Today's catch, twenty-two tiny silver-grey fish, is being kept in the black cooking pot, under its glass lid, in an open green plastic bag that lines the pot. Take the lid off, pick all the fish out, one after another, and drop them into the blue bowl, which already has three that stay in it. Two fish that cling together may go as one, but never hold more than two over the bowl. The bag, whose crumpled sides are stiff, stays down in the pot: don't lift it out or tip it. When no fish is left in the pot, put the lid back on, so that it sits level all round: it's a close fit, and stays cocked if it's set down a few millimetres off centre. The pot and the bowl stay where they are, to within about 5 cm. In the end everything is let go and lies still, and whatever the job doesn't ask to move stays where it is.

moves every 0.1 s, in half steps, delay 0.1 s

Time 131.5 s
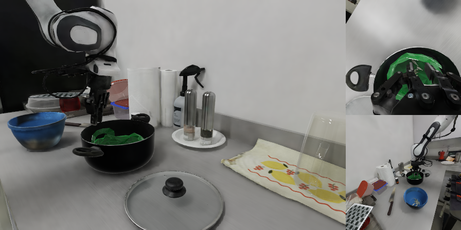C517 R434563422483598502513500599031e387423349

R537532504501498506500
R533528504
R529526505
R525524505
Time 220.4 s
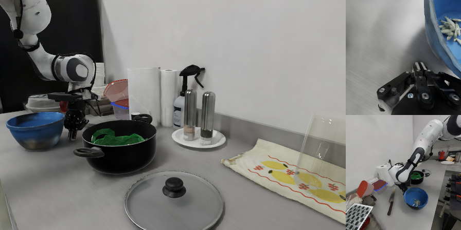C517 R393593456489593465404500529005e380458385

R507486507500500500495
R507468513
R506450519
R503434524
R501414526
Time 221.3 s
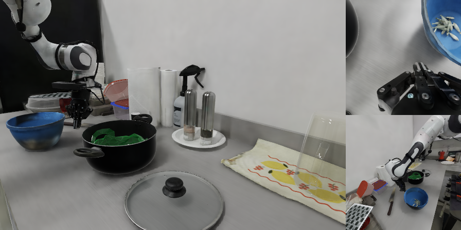C517 R397581462491594467404501529005e379455384

R494392517520500498495
R489394507532500495495
R485396496537500492495
R482420480528500495495
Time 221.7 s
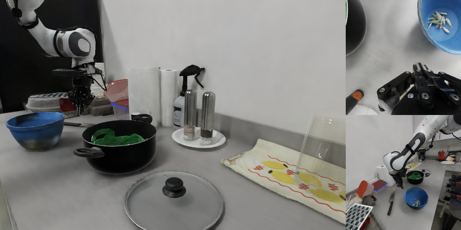C517 R399567469494598480404500529005e378446379

R481444470514500498495
R481466470
R481480478
R484486484
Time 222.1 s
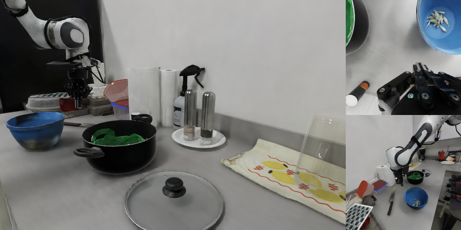C517 R399561467496599485404501529005e377438374

R485484488
R489482491
R491484495
R494488499
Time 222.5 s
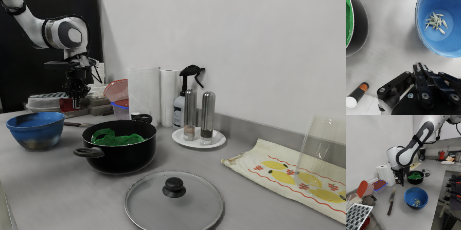C517 R397560466496599486404500529005e377436373

R496496498
hold
R500504502
R500504502
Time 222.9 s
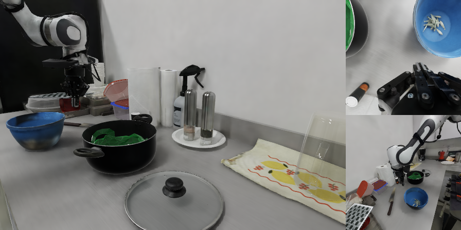C517 R397559465495599486404500529005e376435372

R500504504
R500504504
R500504504
R500504504
R500504504
R500504504
R483504492502504498495
R465502478504508498495
R446502464506512497495
R432494447508516495495
R427490438507516493495
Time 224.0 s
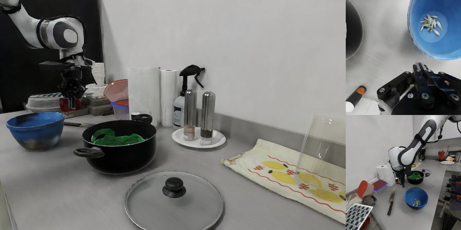C517 R391562464494599489406498533005e375433371

R426486432507518493495
R430494429507518493495
R432504431507518493495
R441520436507518493495
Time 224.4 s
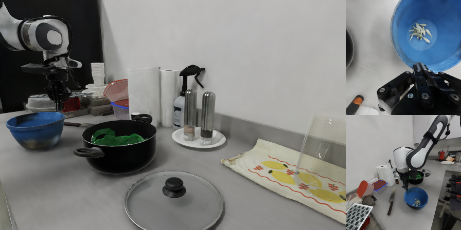C517 R380563457495600493408499540005e371428367

R445532442507520493495
R456546448507520493495
R467554455507518491495
R480558464507516491495
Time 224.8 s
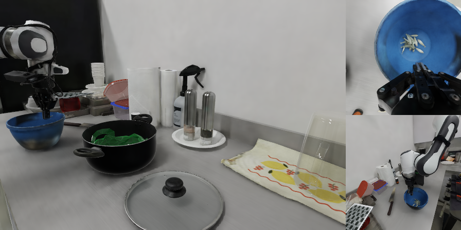C517 R372570450495600497413497549005e368426366

R487562473507516489495
R494544485505510491495
R501524492503506492495
R512482503501504494514
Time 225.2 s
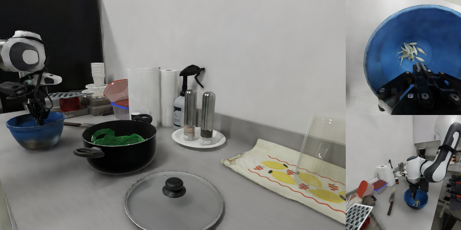C517 R369578446497600499416498554005e367427368

R523450510501506494514
R536424512502508496513
R545408509502508498500
R558406498500510498500
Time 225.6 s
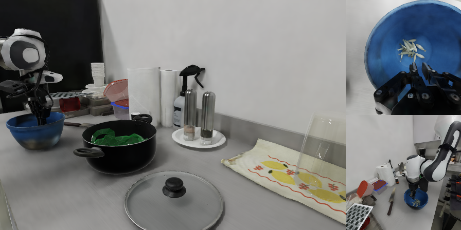C517 R372573449498600502417497556019e367426366

R565410489498508500500
R572428478498506500500
R577444471498504502500
R578464463498504502500
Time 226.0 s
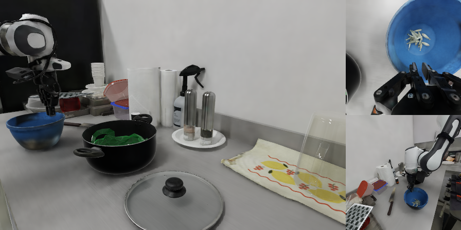C517 R383562449498600503421496561019e368421360

R580478457496504504500
R579486453496504504500
R579488453498504504500
R580488455498504502500
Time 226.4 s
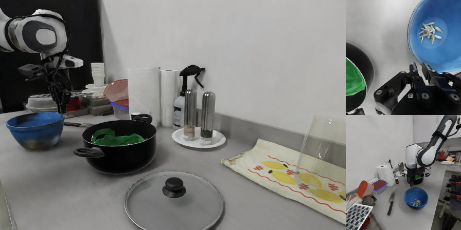C517 R396561445496600504423495564019e372420357

R580488455498504502500
R580486455498504502500
R582486457500504502500
R584486459500504502500
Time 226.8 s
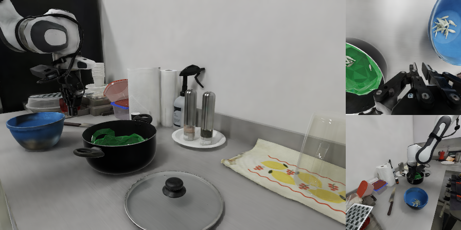C517 R408561439495600505426493567019e376420355

R586486460500504502500
R586486462500504502500
R587486466500504502500
R585488467498504502500
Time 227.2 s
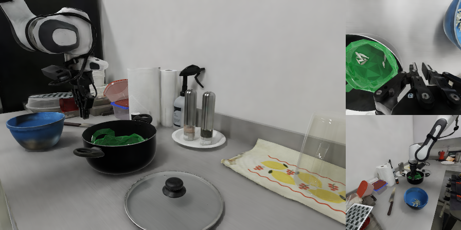C517 R421561434495600506429492570019e380421352

R585492469498504504500
R585504471498504504500
R584516473498504504500
R560518481
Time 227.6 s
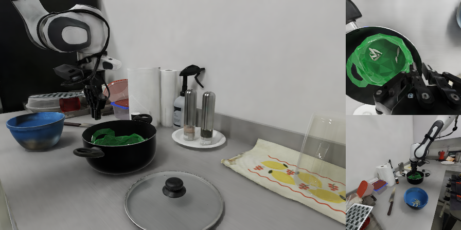C517 R432560429495600507431491572019e383421350

R551528486498502504500
R541532491
R539532492498502504500
R534526494
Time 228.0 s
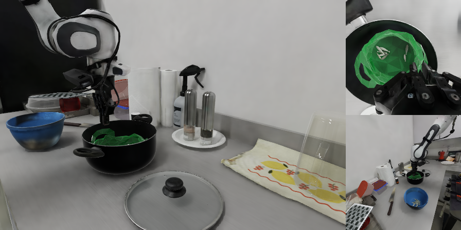C517 R440564426493600507433490574019e388424351

R532524497
R528522499
R526520499
R524520499500500500500
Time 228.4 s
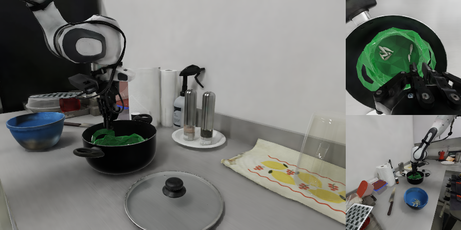C517 R443568425492599507434490575019e391427352

R524518499
R524518499
R524518501
R522514502
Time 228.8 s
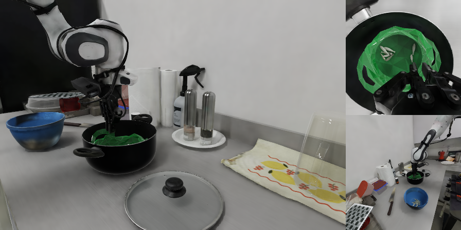C517 R444570424492599507435490575019e392428353

R518510502
R514504502
R512502503
R512500503
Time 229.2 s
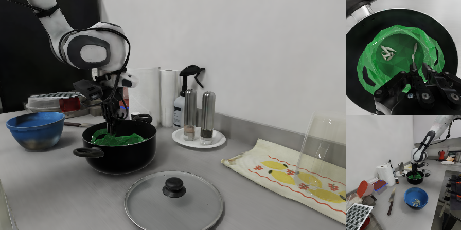C517 R445572424492599507435489576019e393429353

R512500503
R510500503
R506502501
hold
